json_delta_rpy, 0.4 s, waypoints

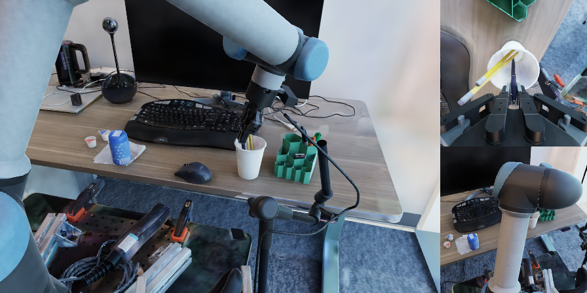R 573 -207 131, -12 30 -95, -93 -36 0, 9. Camera -167 -359 561, 82 24 -53, 28 -96 0

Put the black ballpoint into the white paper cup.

{"arm": {"position": {"x": 0.0, "y": 0.1, "z": 4.9}, "grip": 0.00}}
